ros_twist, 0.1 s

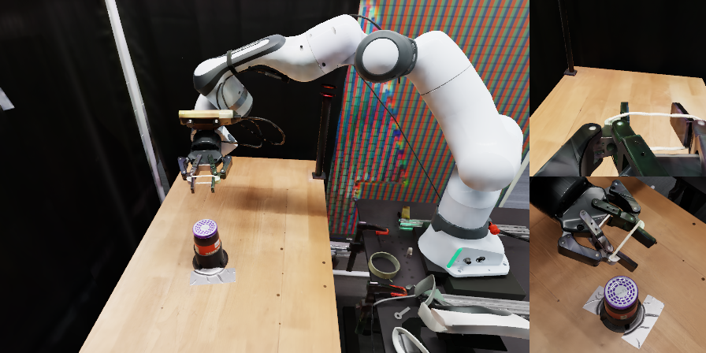R 649 127 284, -21 94 -27, 98 22 1, 44. Camera 413 676 730, 13 -80 -58, -99 -16 0

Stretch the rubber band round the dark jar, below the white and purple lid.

twist: {linear: {x: 0.022, y: -0.049, z: -0.114}, angular: {x: -0.40, y: -0.11, z: 0.01}}
gripper: {position: 0.044}
